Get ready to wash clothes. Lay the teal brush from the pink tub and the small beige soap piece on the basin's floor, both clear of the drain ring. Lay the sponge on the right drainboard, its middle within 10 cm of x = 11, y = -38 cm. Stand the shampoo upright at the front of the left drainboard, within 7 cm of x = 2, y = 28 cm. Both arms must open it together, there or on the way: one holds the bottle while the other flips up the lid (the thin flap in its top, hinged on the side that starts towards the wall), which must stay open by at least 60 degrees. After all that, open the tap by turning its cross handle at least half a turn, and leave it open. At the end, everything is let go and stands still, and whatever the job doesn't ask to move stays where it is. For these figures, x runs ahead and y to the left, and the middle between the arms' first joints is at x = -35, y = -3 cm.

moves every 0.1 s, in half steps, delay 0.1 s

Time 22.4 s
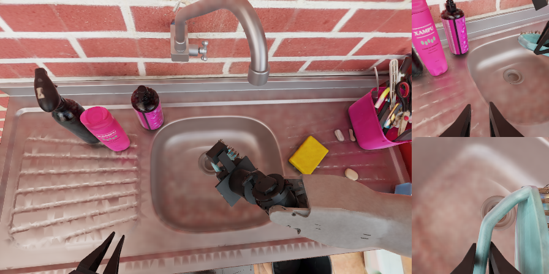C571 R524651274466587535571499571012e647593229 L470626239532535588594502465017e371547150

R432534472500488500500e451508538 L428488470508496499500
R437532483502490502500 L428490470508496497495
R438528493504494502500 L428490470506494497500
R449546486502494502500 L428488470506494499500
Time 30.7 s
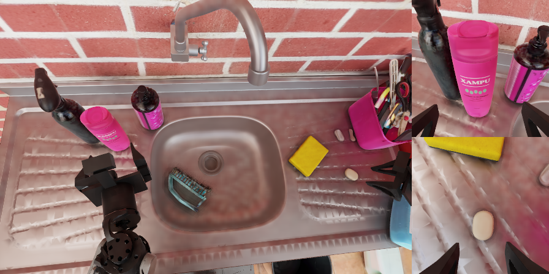C571 R634651273459587528555499584044e690539176 L464624282470538588595500532083e462634132

R498502496
R498502496
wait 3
R496526506 L493500513
R491550513 L484500527
R481570516 L477500538
R475568516 L477492540
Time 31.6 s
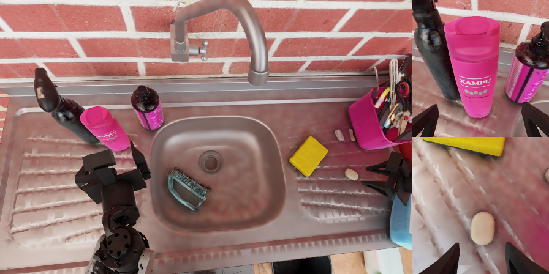C571 R634657274459587527554499584044e690542179 L463625284470538587595501532083e462635133

R481544510 L488494527
R492518505 L489500529
R498504502 L489502533
L485504537
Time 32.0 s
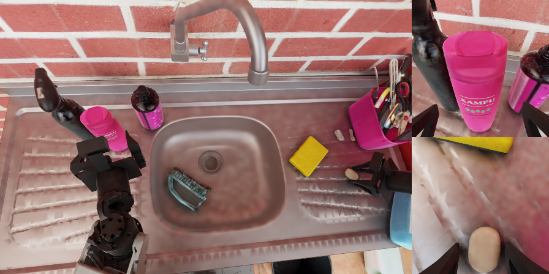C571 R631663276458587527554499584044e688547184 L460625290470538587595501532083e461636139

L490494525
L492494519
L494498518
L492502519
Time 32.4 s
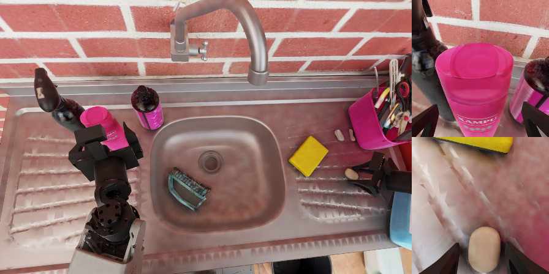C571 R631663276458587527554499584044e688547184 L458625294470538588595500532083e461637144

L492498519
L492496517e480500518
L492498517e480498518
L491498517
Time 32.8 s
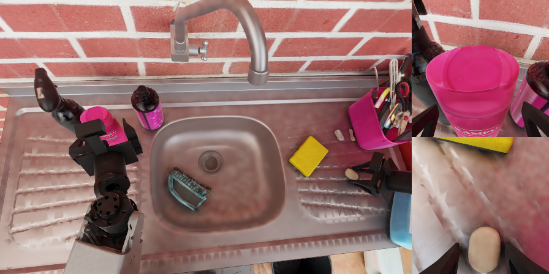C571 R631663276458587527554499584044e688547184 L458627297470539587595500532083e460637147

R500504500502500500492 L495496512502498500492
R500502500502500500492 L497494506502498500492
R502504498500500500485 L498496502502500500485
R502502498500500500485 L498496502502500500485
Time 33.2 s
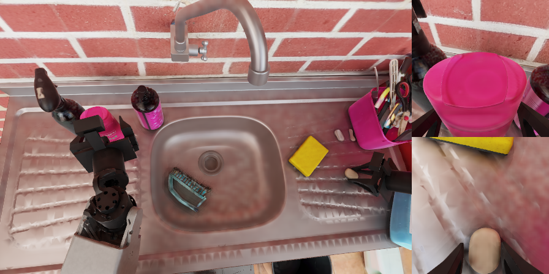C571 R630663276458586527553499584034e688547184 L457627299469538587594501533073e459637148

R504502500500500498485 L500496502502500500485
R506500503502500498485 L500496502500500500485
R504500502502500498492 L500498502500500500485
R504500502500500498492 L500498502500500500485
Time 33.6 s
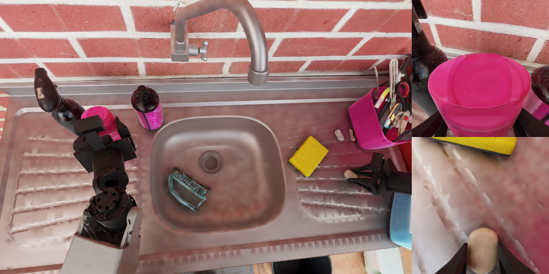C571 R630663275457586527553500585028e688547184 L456626299469538587594500533061e459637148

R506502503500500498492
R504500502
R504500502
R504502502
R504500502
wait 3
R496460502 L496470482500504500490
R488422499 L491442463500508500490
R462422493500502502490 L485444441504516500490
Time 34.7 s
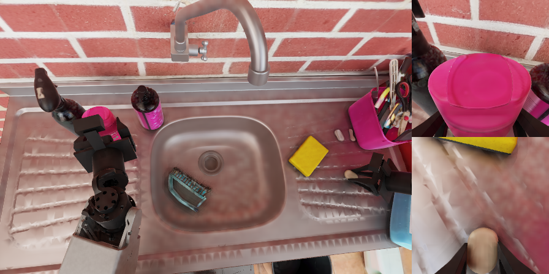C571 R630662274459587526553499585028e689546184 L457625297472540587595500530060e456636147

R442436501504504504490 L476464430506524503490
R424474492 L478494424500530502490e386444400
R409490482497500506490 L477506420498530504490e382432398
R409498484497502506490 L481498420502532502490e390422398
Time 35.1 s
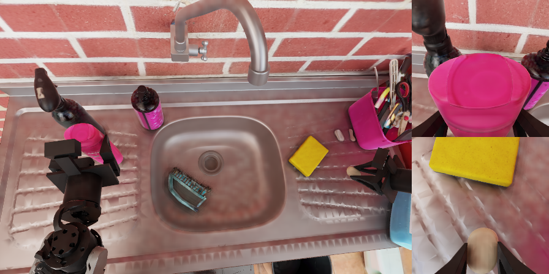C571 R622652275461587530556496583028e689544182 L454620285487539591599499515060e443630133

R409498482497502506490 L481490422504532502490e404418402
R439498485496500506490 L487496443500522502490e436438430
R441498485496500506490 L491500443500522502490e443436435
R463498491 L495496461502516502490
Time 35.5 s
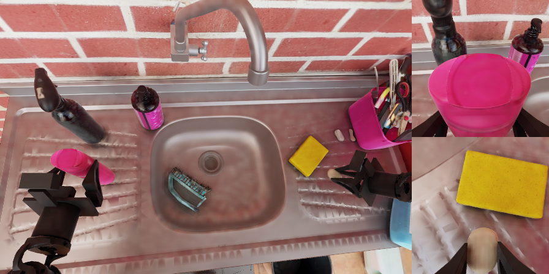C571 R608653274460587531557497582028e688547186 L451620274503539592600499497060e427618119

R447498487 L488494451502520502490
R425498484498502504490 L489502439502526500490
R409498480 L482502424502530500490e459412418
R404498478497500508490 L486536429500522502490e486434425
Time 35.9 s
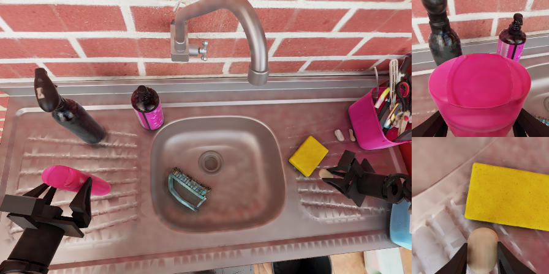C571 R601653273463587532560496580028e687550189 L449619265516538591599499484060e420608109

R411498480497502506490 L491556437500514502490e512458435
R415500481496502504490e482548525 L491546463
R412500478496500506490e480552524 L495518488
R406502478496502506490e476558528
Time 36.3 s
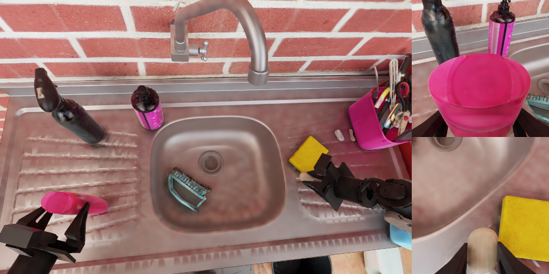C571 R587653272463586534561496579028e684557196 L447626256523537590597500476060e420600099

R398510467494504505490e471562534 Le524516496
R395514465493500507490 Le531520495
R410514478496500506490
R422524491
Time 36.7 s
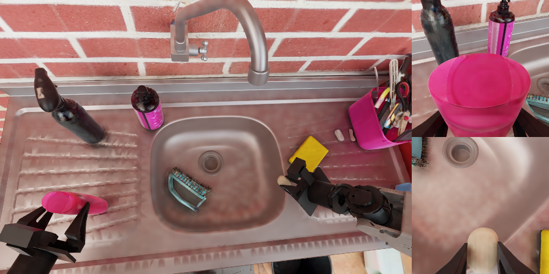C571 R571656269463587534564497577028e679568202 L447626256523537590597500476060e422602099

R428534496
R436546499496500506490 Le528518496
R442556499496500506490 Le532522497
R454560502
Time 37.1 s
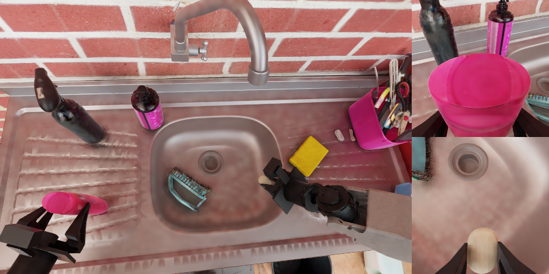C571 R560664270463586534564497576028e672578208 L447626256523538590597500475060e424603099

R457562506
R459560509
R459560509 Le526516498
R459554507 Le530520499
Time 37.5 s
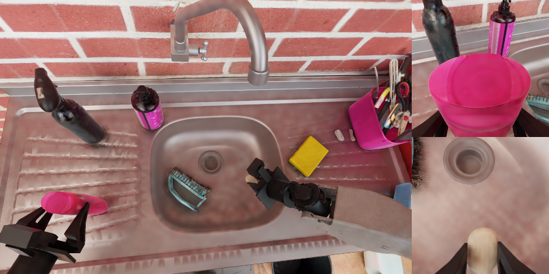C571 R554677273464587535565497576028e665587212 L447626256523537590597500475060e427605098

R464546503
R470536501
R478518498
R482514498e486520495 Le524514500
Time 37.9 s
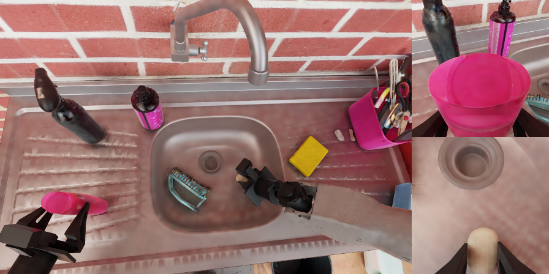C571 R550686275464587534565497576028e659593215 L447626256522537590597500476060e430607098

R482514498e488518495 Le528518500
R482518496
R483514492
R484506501
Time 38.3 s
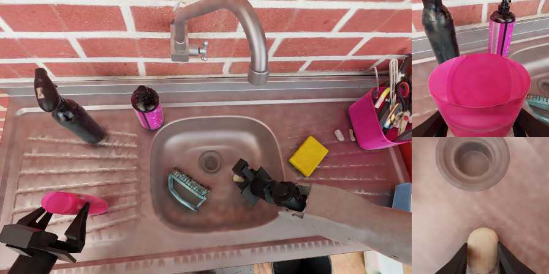C571 R548690276464587534565497576028e657596215 L447626256523537590597500476060e433608098

R484506501 Le522512502
R484508499 Le526516500
R484508497
R487504493498500504517 L500500500500500500522
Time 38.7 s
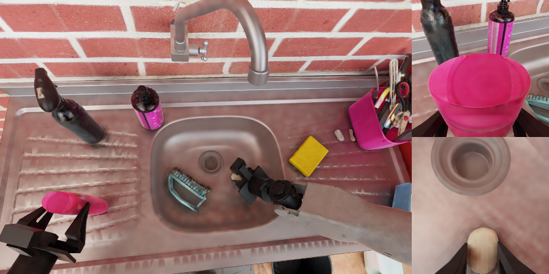C571 R547692277464587534565497576028e655597215 L447626256523538590597500475060e435610098

R489498493498500504517 L500500498500502500522
R491494493498498504514 L500500498500502500518
R489496491496498504500
R491496493
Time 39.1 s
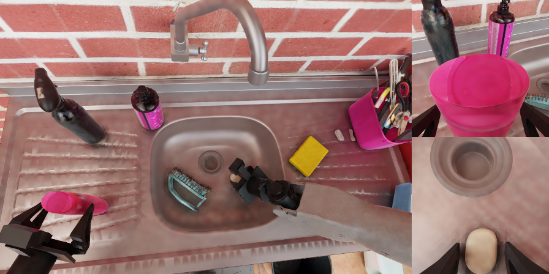C571 R547693277464586535565496576043e654598215 L447626256523537590597500475080e436610098

R491494493497500506500
R494494497
hold
hold
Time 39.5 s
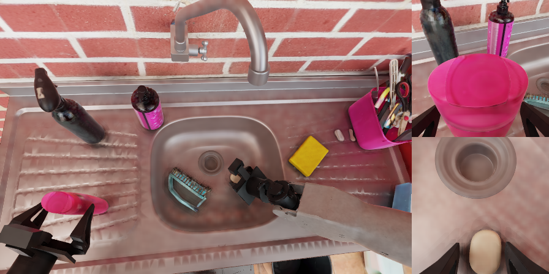C571 R546693276463586534565498576044e654598215 L447626256523537590597500475080e436610098

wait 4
R500470496 L495496484
R503442494 L491494467
R506424497 L490496455
R510424503 L494498451e546484456
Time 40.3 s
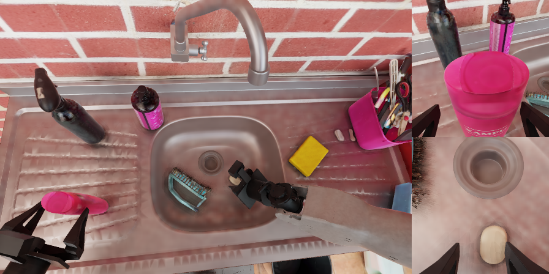C571 R544686273461586532564501577044e656596215 L445625253523537590597501475080e437608095

R506422503502500500500 L494494453e558490459
R500424500 L490492457
R486428495506496504500 L494488457498498498492
R475432492507494509500 L492482457498500500492e553488468
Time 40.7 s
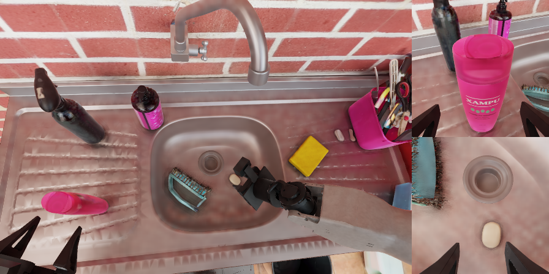C571 R544672272460586532564501577044e661591214 L444623244523537590597500475079e445605088

R477452492507496509500 L495484469500500498485e564506481
R466458493509494511500 L496486480500498498485
R455458488509492513500 L499482486500500498485
R443460483511492517505 L498476500500500500485e539524511
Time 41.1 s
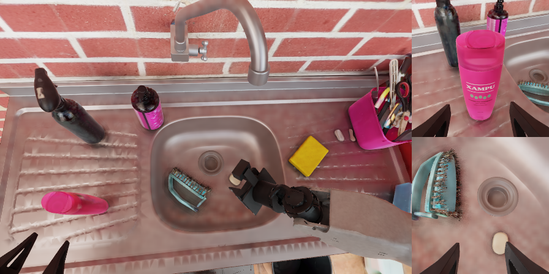C571 R538663270453581534561502579044e662590214 L442620239524537590597500475057e453604084

R435460480510490519505 L505484508500500498485e546540526
R431464480510488519505 L506488525502498498485
R430468476510488519500 L510492529502500498485
R430468476510490519500e478532496 L504496518500500500485e522530528
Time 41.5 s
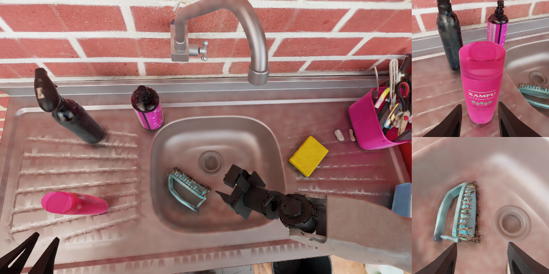C571 R527655267441572537555503583049e660592215 L443618241524538589597499474033e458609087

R432466476510490519500e476534494 L501498508500500500485e536528521
R430470470508490521504 L500496504502498498486
R432470472510488521500 L500498502502498498489
R432468476510488519505 L500500500500500500492
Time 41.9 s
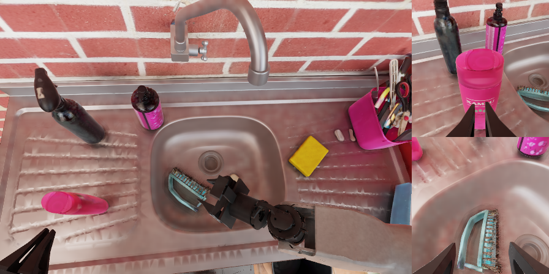C571 R513648262429560537549504587052e655597215 L444617242525537590597499474007e462613091

R432466478510490519500 Le529516513
R430466478510490519500 Le537518515
R430466476510490519500 L498498504
R432468474510490519500e462536497
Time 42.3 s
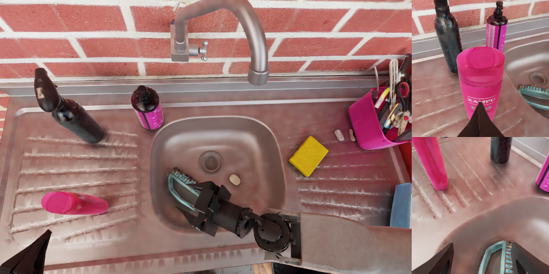C571 R500641258419547535541503591055e650601216 L443617242524537589597500474000e465614092

R434470476510490519500e460538495
R432474474508490519506 Le533516515
R432470476508490519506 Le539518517
R431466480510490519506
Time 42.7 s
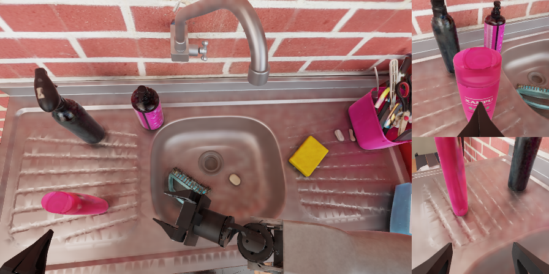C571 R488635252411534532535502594059e643608216 L444617242525538589596500473000e467615093

R431466482510490519500
R457482488507494513500
R458484494505494508500e466522499 Le527510512
R458484498505496506500 Le531512515
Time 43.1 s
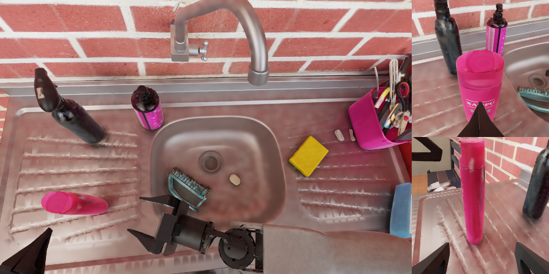C571 R477630249406522528528501596063e635612218 L444617243525537589596500473000e470617095

R458488500505498506500
R468490493503498506500
R476496500
R477500508
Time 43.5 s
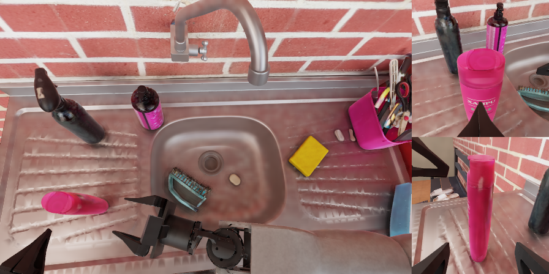C571 R470627248405517526526499596063e629615219 L443617243524537590597500474000e473618096

R477500510
R479496506 Le517506508
R481496506 Le517506508
R483498511
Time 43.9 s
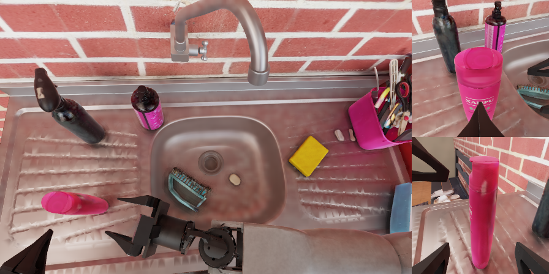C571 R466627248405517526526500597063e626616219 L444617242525538589596500473000e473619097

R483500511
R483498509
R489498507
R495498508
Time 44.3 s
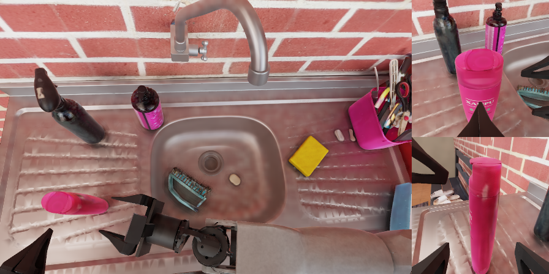C571 R463627249405517526526500597063e623617220 L444617243525537589596500473000e475619097

R499500508
R501500508
R501500506
hold
